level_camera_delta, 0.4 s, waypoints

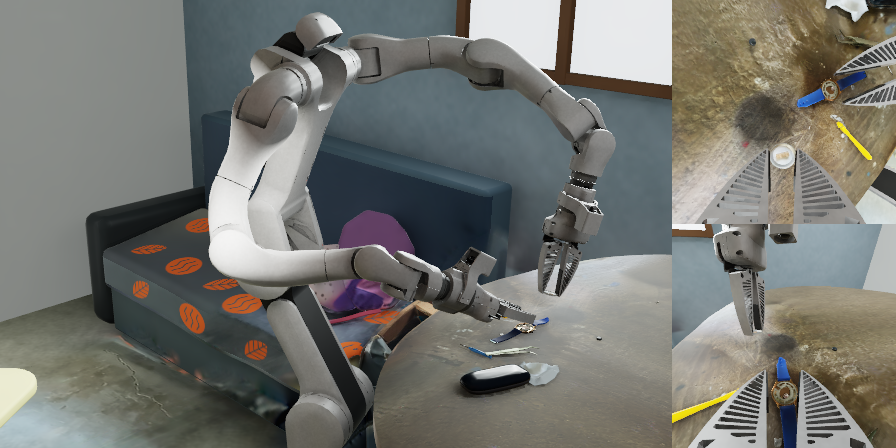R 395 781 1679, 79 44 43, 48 0 -88, 40. L 484 774 1800, -24 96 -16, -95 -27 -17, 33. Camera 819, 0 33 95, 100 0 0

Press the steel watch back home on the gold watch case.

R463473533483483474507 L445464508473474540497
